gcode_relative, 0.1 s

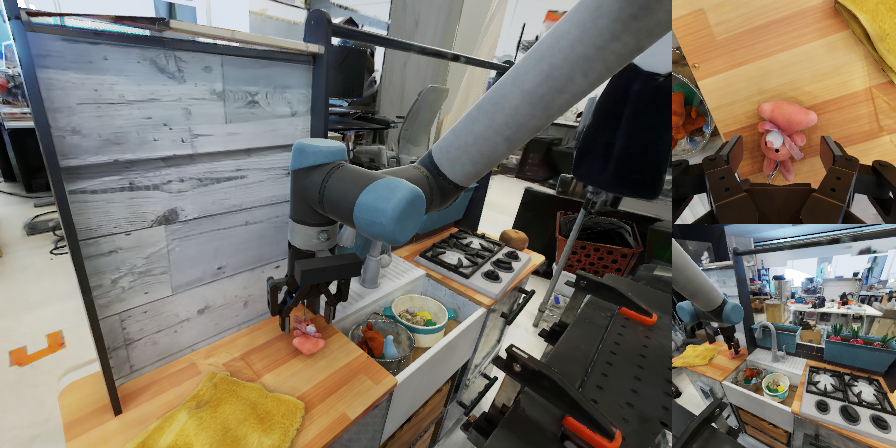R 679 186 48, 0 0 -100, 27 96 0, 68. Camera 327 458 429, 68 -61 -40, -64 -77 9

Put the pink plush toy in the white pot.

G91 G1 X0.5 Y0.2 Z-4.5 A0.0 B0.0 C0.0 S67.9
